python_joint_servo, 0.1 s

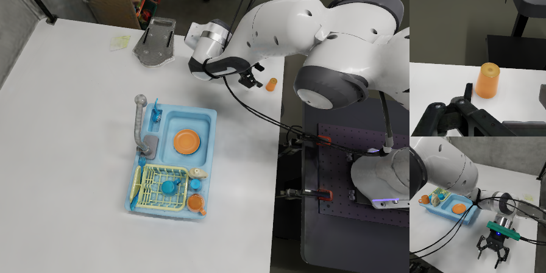R joints -20 73 -18 -65 -10 83 -31, 360 -357 79, -87 6 -49, 2 100 8, 80. Camera 513 174 829, 5 -31 -95, -99 -15 0
arm.servo_j([-0.345, 1.282, -0.321, -1.139, -0.171, 1.441, -0.536])
arm.gripper.move(0.080)

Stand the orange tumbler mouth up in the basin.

arm.servo_j([-0.337, 1.362, -0.342, -1.046, -0.188, 1.423, -0.497])
